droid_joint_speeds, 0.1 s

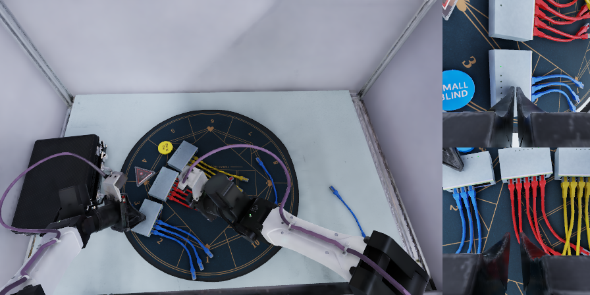R joints 53 107 68 0 -7 -4, 283 101 93, 37 69 -62, 88 -48 -1, 12. L joints 16 80 32 -17 43 14, 257 267 45, 49 -58 -66, -28 -81 51, 0. Camera 63 48 837, 47 -2 -88, 0 -100 2

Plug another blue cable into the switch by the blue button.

[-0.23, -0.13, -0.18, 0.10, -0.02, -0.03, 0.86, -0.01, -0.01, -0.01, 0.01, 0.00, -0.01, 1.00]
